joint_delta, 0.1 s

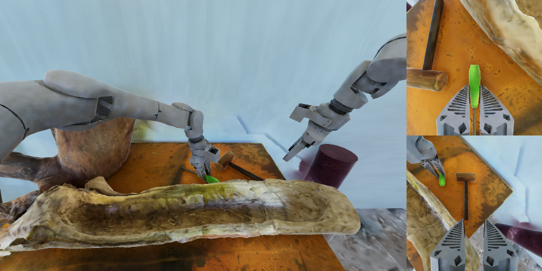R joints 83 -69 -156 -110 70 -53 31, 381 -343 205, 30 17 -94, 74 -66 12, 59. L joints -25 22 117 -80 -25 16 -53, 423 1 26, 7 -19 -98, -83 53 -16, 29. Base. Camera -116 24 581, 86 -1 -50, -1 -100 1

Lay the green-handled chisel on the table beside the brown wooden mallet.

R500500500500500500500501 L501500501498501502504527 B500500500
